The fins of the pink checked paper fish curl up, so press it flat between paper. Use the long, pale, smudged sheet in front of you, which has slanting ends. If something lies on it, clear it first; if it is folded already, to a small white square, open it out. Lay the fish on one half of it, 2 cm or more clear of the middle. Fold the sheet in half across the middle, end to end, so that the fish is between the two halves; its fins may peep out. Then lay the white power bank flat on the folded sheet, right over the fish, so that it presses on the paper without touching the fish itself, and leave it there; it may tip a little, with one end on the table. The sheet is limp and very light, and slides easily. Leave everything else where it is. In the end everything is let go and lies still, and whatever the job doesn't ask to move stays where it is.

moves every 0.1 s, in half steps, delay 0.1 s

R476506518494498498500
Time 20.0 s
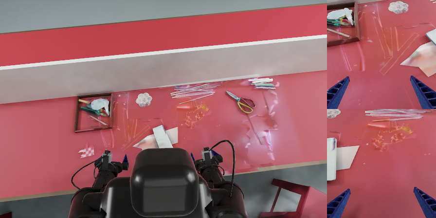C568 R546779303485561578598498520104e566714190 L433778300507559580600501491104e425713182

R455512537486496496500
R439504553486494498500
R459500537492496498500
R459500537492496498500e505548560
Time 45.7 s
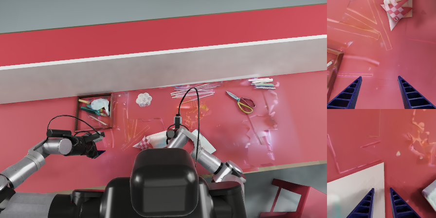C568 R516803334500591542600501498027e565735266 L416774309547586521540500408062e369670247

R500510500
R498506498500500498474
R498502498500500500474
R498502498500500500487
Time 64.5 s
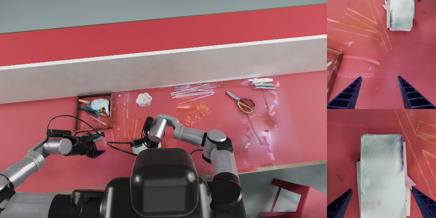C568 R473794315468594488466500594098e552715297 L416774309547586521540500408062e369670247

R546416515
R556418519
R554418519
R530452514
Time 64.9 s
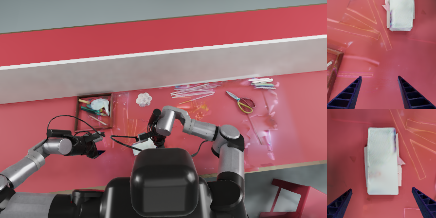C568 R484777318468594488466500594098e561709300 L416774309547586521540500408062e369670247

R508484504
hold
hold
hold
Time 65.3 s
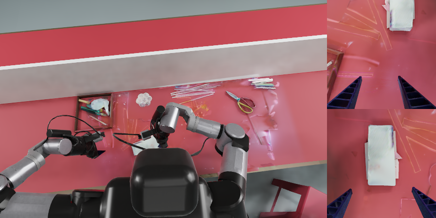C568 R484775319467594489465499594098e564707300 L416774309547586521540500408062e369670247

hold
hold
hold
hold
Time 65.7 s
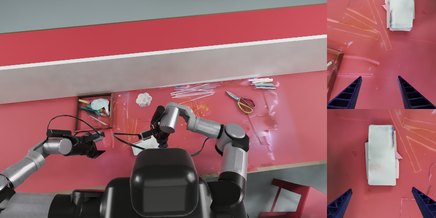C568 R485775319468594488465500594098e564707300 L416774309547586521540500408062e369670247

hold
hold
hold
hold
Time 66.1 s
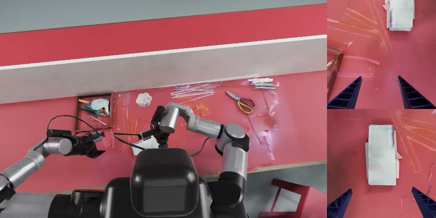C568 R485775319468594488465500594098e564707300 L416774309547586521540500408062e369670247

hold
hold
hold
hold
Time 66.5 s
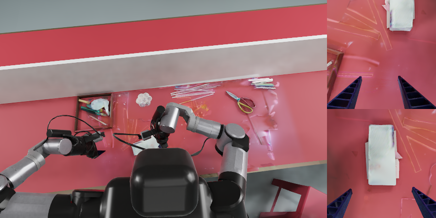C568 R485775319468594488465500594098e564707300 L416774309547586521540500408062e369670247

done
